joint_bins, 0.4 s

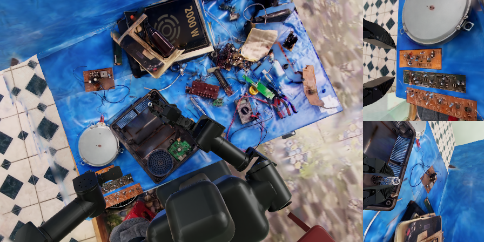R joints 5 -11 24 -117 -2 44 8, 465 -23 88, 74 46 -49, 53 -85 0, 17. L joints -131 60 -163 -141 23 62 -35, 290 375 111, 3 27 -96, -99 13 1, 59. Camera 245 -57 1401, 7 -4 -100, -49 -87 0

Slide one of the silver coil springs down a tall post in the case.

124 122 131 129 116 129 120 29 128 128 128 128 128 128 128 156
